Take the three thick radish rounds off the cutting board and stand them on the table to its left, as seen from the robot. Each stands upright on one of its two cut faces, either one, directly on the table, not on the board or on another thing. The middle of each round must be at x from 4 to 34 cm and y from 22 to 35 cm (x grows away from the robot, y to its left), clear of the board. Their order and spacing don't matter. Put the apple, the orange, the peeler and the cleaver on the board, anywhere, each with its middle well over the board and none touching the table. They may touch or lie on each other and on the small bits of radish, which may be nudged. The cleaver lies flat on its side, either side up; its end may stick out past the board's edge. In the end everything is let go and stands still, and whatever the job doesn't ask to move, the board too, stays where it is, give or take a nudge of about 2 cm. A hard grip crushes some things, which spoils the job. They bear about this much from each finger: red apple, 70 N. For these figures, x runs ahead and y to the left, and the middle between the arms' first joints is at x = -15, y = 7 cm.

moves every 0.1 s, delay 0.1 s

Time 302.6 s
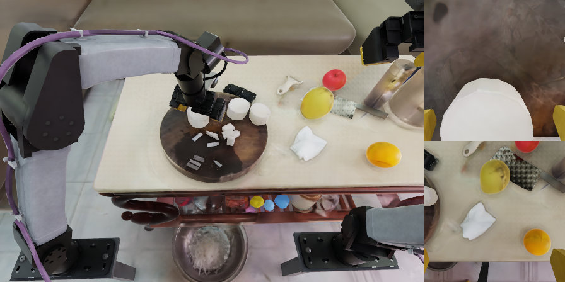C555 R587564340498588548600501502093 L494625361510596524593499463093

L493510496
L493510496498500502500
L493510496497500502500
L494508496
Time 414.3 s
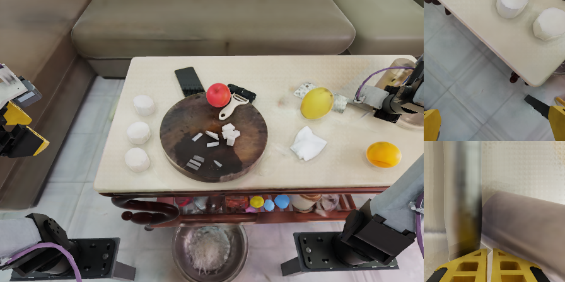C555 R641632377529571564534430562000 L407599324533588533571500430085

R493514491494500505500
R493513492494500504500
R493513492494500504500
R494513492494500504500
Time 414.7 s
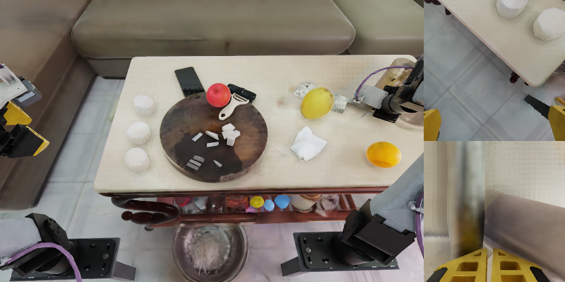C555 R640633377528572563534431563000 L407599324533588533571500430085

R494511493495500504500
R494511493495500503500
R495511493496500503500
R495511494496500503500
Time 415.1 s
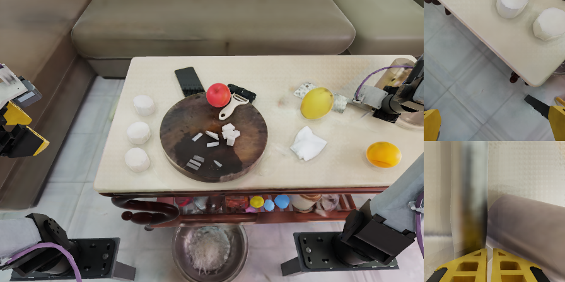C555 R640633377528573563535432564000 L407599324533588533571500430085

R495510494496500502500
R495509494497500502500
R495509494497500502500
R495509495497500502500
R496509495497500502500
R496509495497500502500
R496509495497500502500
R496509495497500502500
R496509495497500502500
R496509495497500502500
R496509495497500502500
R494500491495501503500
R492492488493502503500
R487485485491503504500
R483477482489503504500
R481475483487504503500
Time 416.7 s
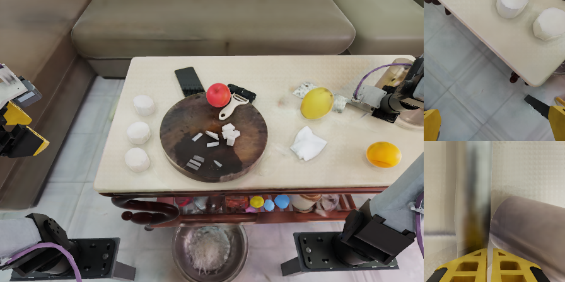C555 R638633375527578557538437567000 L407599324533588533571500430085

R482473488487506501500
R485470495487507500500
R489465502489507498500
R498457513493508495500
